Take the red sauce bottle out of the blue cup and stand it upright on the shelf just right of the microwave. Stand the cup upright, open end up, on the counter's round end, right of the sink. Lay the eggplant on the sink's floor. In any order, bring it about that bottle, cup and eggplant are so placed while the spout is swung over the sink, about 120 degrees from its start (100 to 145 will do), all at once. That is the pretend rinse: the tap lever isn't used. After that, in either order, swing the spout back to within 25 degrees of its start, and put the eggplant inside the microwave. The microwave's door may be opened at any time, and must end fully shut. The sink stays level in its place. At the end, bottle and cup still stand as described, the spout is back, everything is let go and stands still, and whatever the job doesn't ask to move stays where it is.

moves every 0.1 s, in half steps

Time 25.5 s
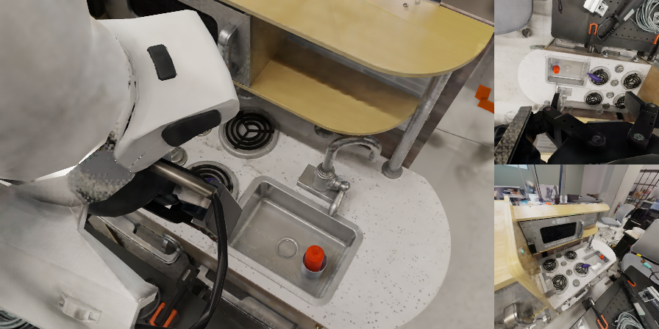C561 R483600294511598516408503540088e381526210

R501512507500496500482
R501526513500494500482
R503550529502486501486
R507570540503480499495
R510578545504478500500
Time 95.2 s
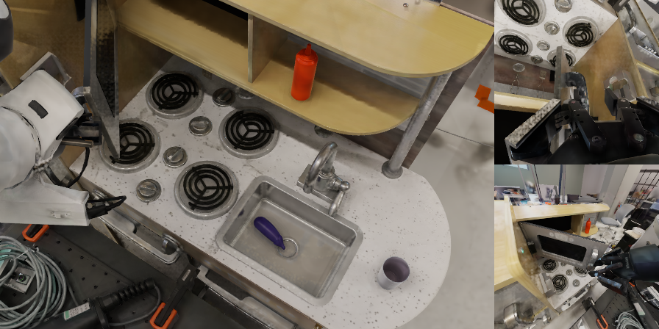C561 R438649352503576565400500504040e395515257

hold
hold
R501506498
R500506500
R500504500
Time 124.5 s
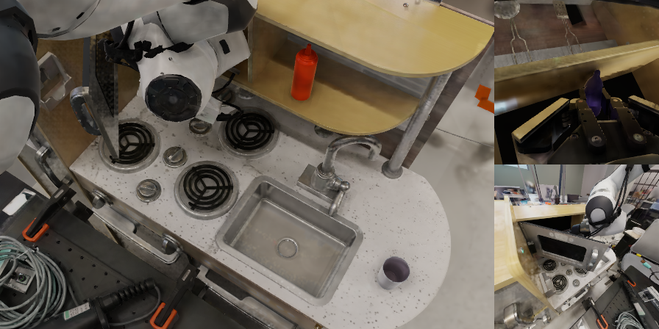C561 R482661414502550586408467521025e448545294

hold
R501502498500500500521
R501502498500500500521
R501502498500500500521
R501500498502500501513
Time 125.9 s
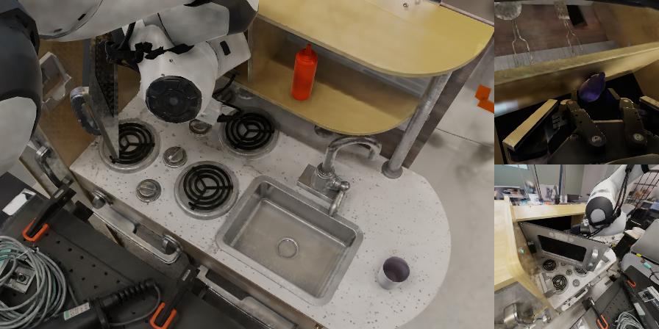C561 R482662414502550586408467521046e448545293

R497494481
R495490455
R491484427
R488478404
R483470389
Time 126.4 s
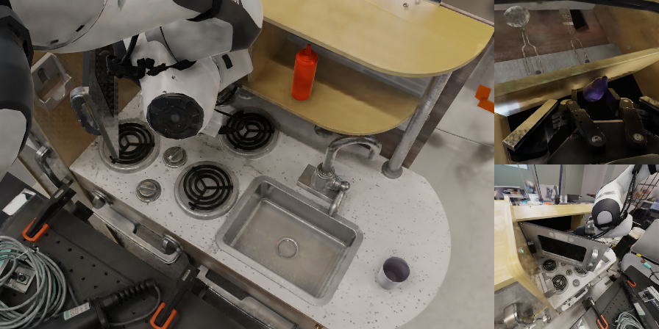C561 R483662407502550587408467521046e448543290

R480466390
R476464391
R473466398
R473470409
R473474420
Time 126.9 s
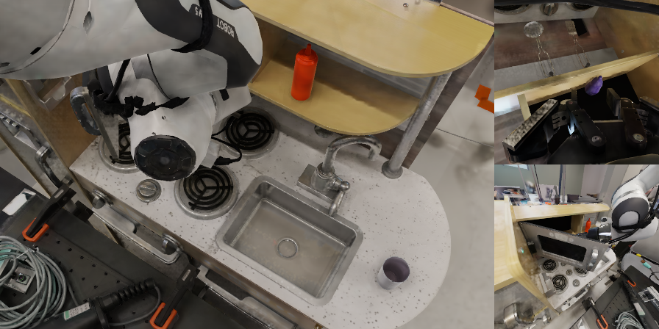C561 R482659391503550587408467523046e445534282

R475478434
R476480447
R480482455
R480484459
R481486462
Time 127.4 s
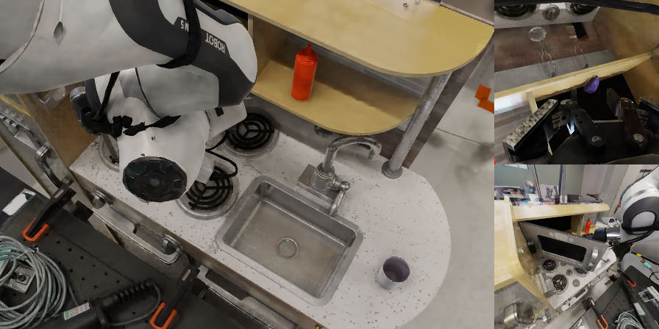C561 R481657384504550587408467523046e442530278

R483486463
R485486463
R485486463
R486488471
R486488477
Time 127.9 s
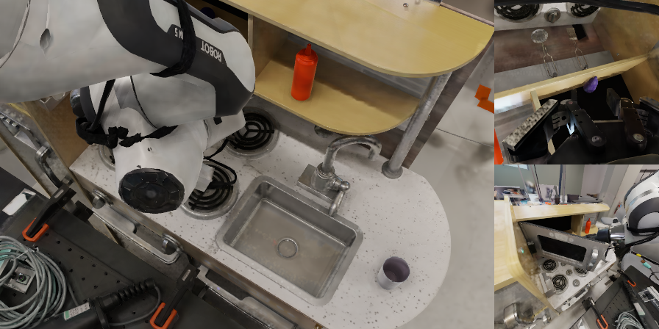C561 R481656381504549587408467523046e440529276

R486490481
R485490483
R487492484
R487492484
R490492487
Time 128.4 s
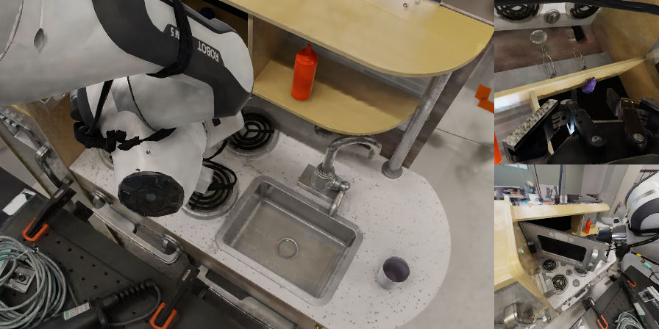C561 R480656380503550587408468521046e440528275

R493492491
R495494496
R496496498
hold
hold
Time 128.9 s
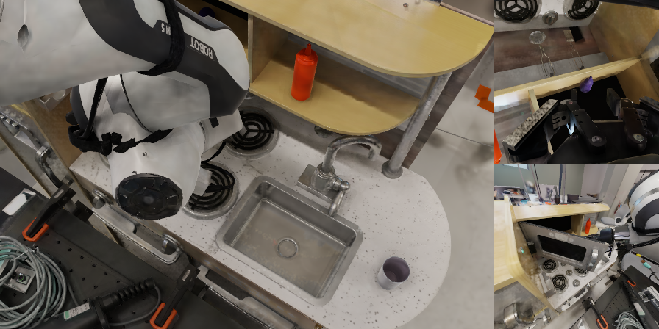C561 R479655378502550587408467521046e438527274

R501502503
R501502503
R501502503
R501502503
R501502503
R501502503
R501502503
R493502491497498497460
R484500476494496493460
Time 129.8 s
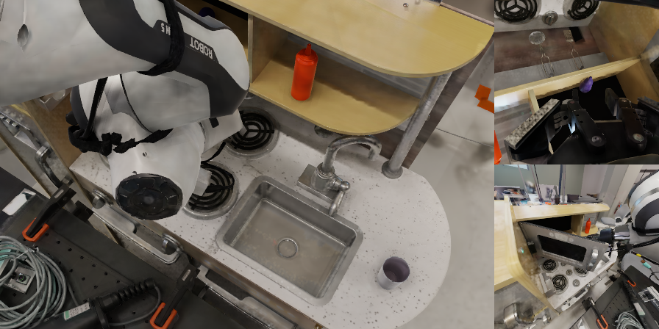C561 R479655378501550587408467521038e438527274

R470498451489492489460
R457492426485488483467
R451488413482486480476
R450482401481486477486
R449480397480486475495
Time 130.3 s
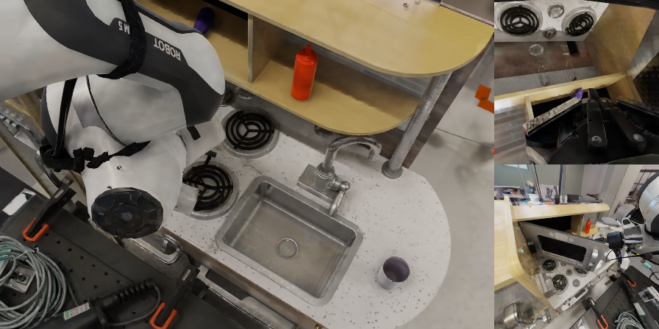C561 R471655368498556583405474516000e431522270

R447480396480484475500
R459482416485488479500
R458484418486486477500
R454484416484486476500
R451486409482484475500
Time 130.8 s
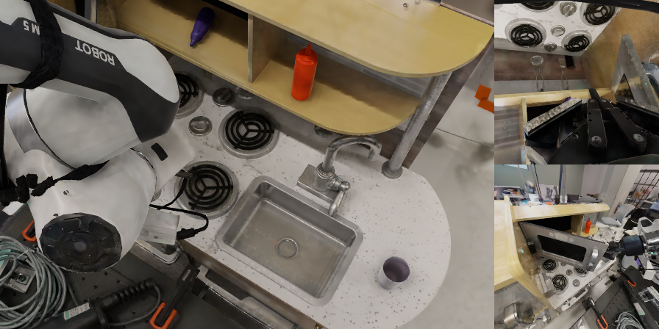C561 R463654353497563578402484510000e418517263

R459486425485488479500
R451482430485488479500
R441482433485488479500
R436484435485488479500
R424484449486490481500
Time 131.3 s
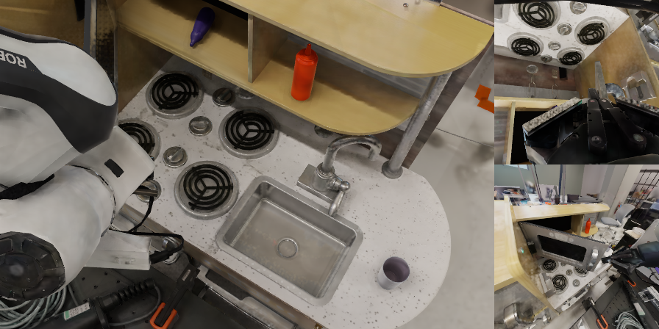C561 R453653342497569572400493503000e404515256

R417482466490494483500
R415482480493498486500
R413484501496500490500
R415486517499502493500e450504464
R427488524499504493500e469504476
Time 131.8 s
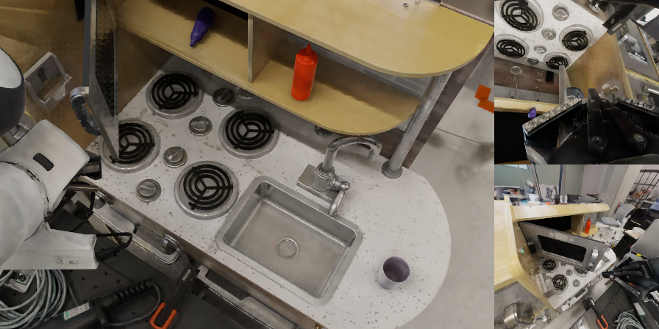C561 R437652341497572570400497499000e392515250

R452492547500504496500
R474494569499504493500
R496494563499504493500
R530502560498502495500
R559510552
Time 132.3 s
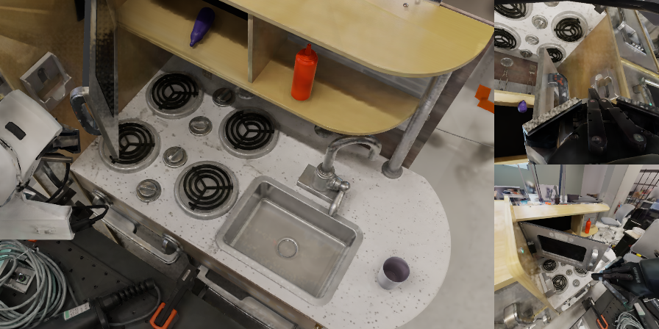C561 R432649350499571571400498500000e393515252

R590514539
R607516529495502496500
R606516520495500496500
R606516522
R603512527
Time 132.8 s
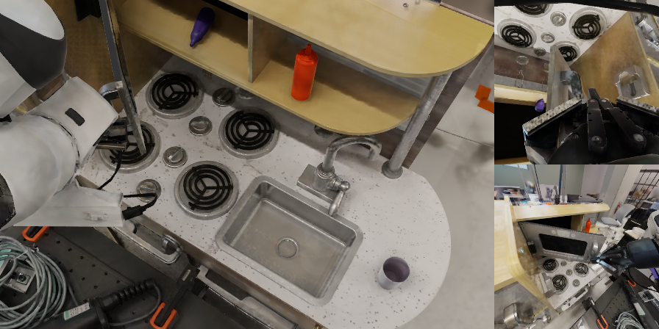C561 R448649353500572570400499500000e403515259

R594510530
R593510536
R595510541
R588510543
R592510549
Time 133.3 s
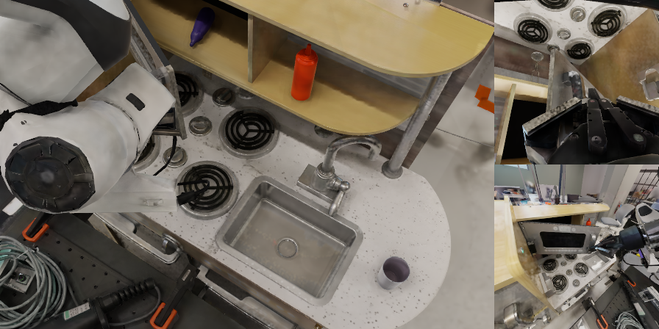C561 R463649358500572570400500499000e414516264

R595512554
R587512551
R589514556
R587514557
R579514554
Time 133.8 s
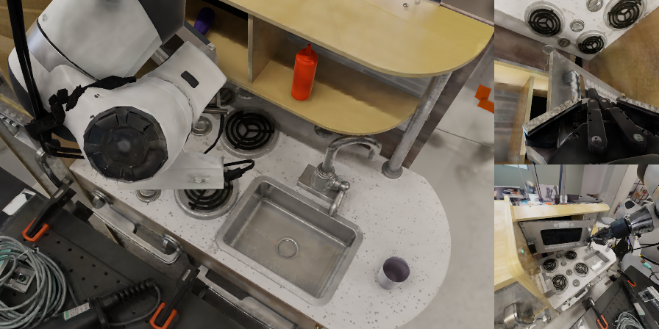C561 R476649366499571570400500499000e424520268

R572514551
R563514546
R555514540
R547514532
R541514527
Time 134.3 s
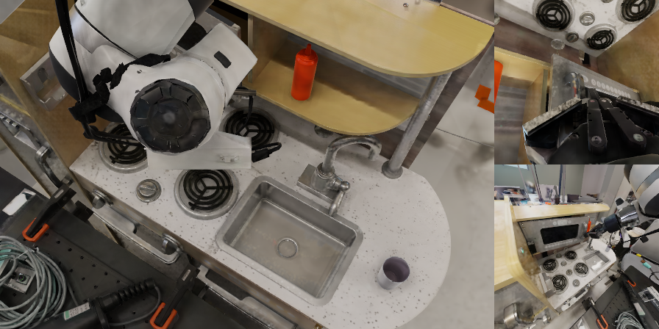C561 R484649373498571570400499499000e431523272

R535514525
R534512523
R532512522
R527512518
R527512518
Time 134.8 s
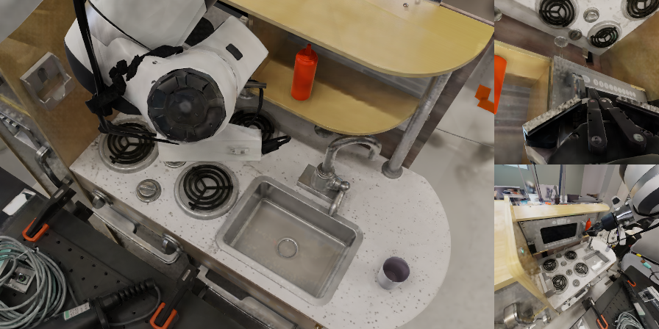C561 R487649376498571570400499499000e434525274

R527512518
R524510514
R521510511496504498500
R519510508496504498500
R515510506
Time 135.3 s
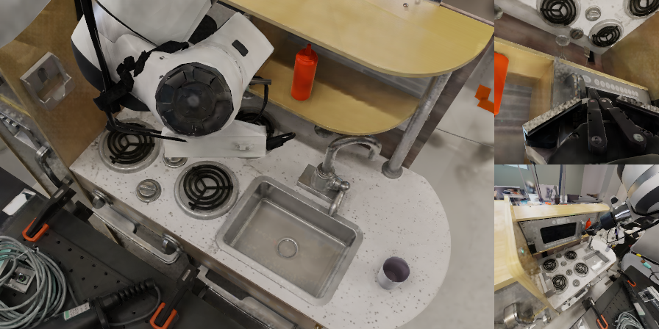C561 R489649377498571570400498499000e435525274

R515510506
R515512506
R513510505
R508508506
R508502507
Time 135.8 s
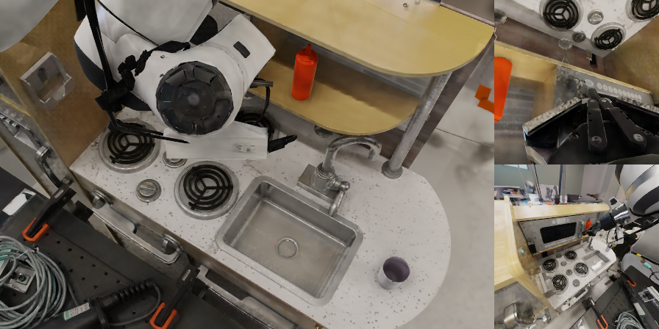C561 R490651377499572569400499500000e436526275

R505498509
R505496509
R505494509
R505494509
R505494509
R505494509
R505494509
R505494509
R504494502
R500494496
R493492475
R484490455
R475478429503500499540
R463466407503500499540
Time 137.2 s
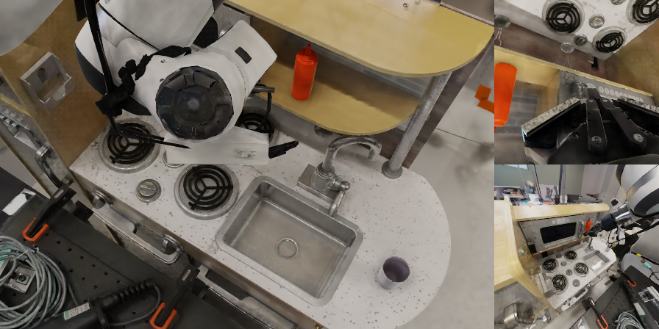C561 R491652374501573568400499502007e435525274

R458458407504498500540
R456452408504498500540
R455452415504496500540
R457456422504496500540
R458464429504496502540
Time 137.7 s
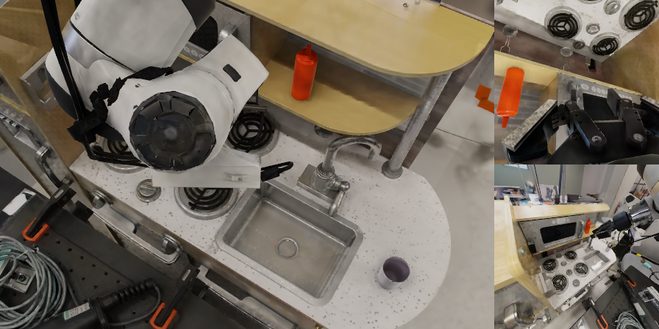C561 R488646363502573568400501502051e426520268

R460470434504496502540
R463476442504496502532
R465480449503496503523
R465482453503496503514
R467482454503498503505
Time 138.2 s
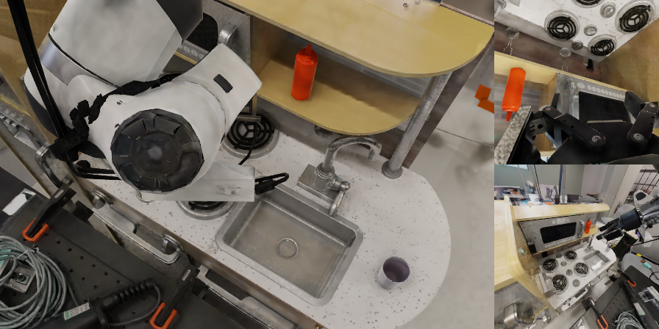C561 R486643357502573569400501502088e421518264

R469484455
R468484457
R470486462
R472488467
R475490472
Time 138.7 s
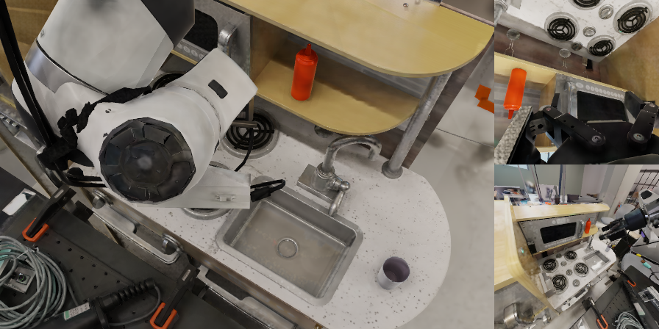C561 R485642355502573569400501502088e418517262

R476492473
R476494475
R476494475
R479494476
R485494483
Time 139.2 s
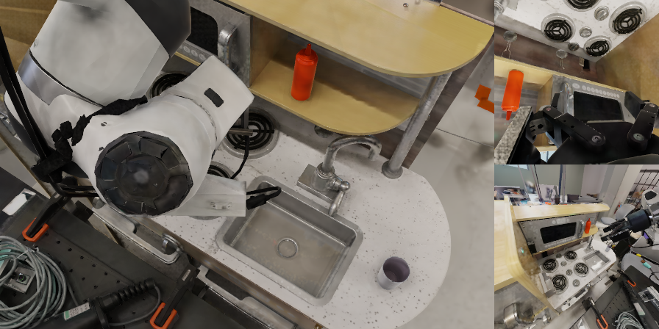C561 R483641352501572569400499501088e416516260

R490496492
R494498498
hold
R500502504
R502504505
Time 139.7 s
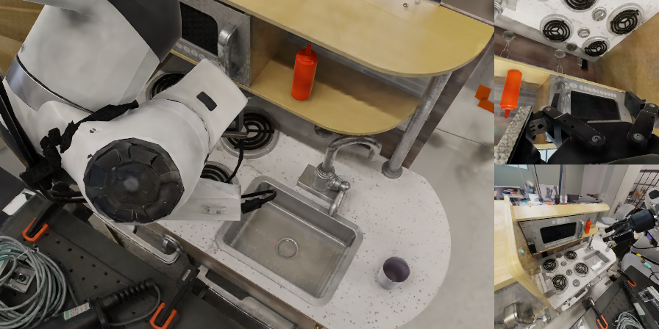C561 R482640351500572570400500501088e414516259

R504504506
R505504504
R505504504
R505504504
R505504504
R505504504
R505502504
R505502504
R505502504
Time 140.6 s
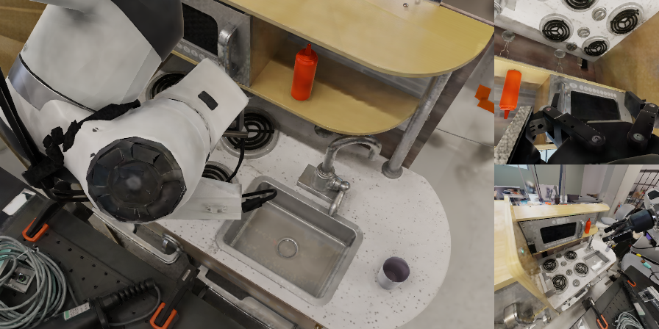C561 R482641352500572570400499501088e414516259

R504502502
hold
hold
hold
hold
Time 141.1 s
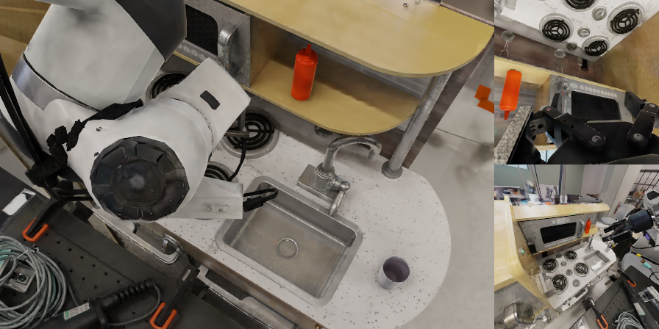C561 R482641352500572570400499501088e415516260

hold
hold
hold
hold
hold
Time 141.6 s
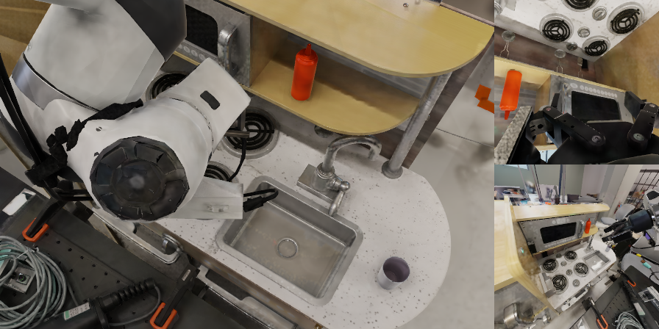C561 R482641352500572570400499501088e415516260

done
